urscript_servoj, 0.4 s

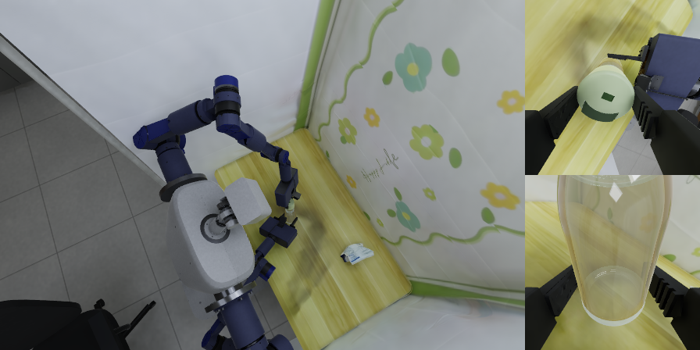R joints -96 97 52 -123 -32 31 -15, 343 -17 121, 83 36 -42, 51 -79 33, 55. L joints 113 -112 -99 -100 -62 -35 -97, 352 34 224, -6 -41 -91, -77 -56 30, 46. Camera 117 -168 1429, 15 29 -95, 89 -46 0
servoj([-1.6841, 1.6962, 0.9067, -2.1403, -0.5519, 0.5431, -0.2661]) # right
rq_move(85) # right
servoj([1.9757, -1.9568, -1.7216, -1.7525, -1.0890, -0.6023, -1.6858]) # left
rq_move(112) # left

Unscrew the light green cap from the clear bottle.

servoj([-1.6708, 1.7100, 0.9489, -2.0548, -0.6049, 0.4084, -0.1266]) # right
rq_move(211) # right
rq_move(255) # left
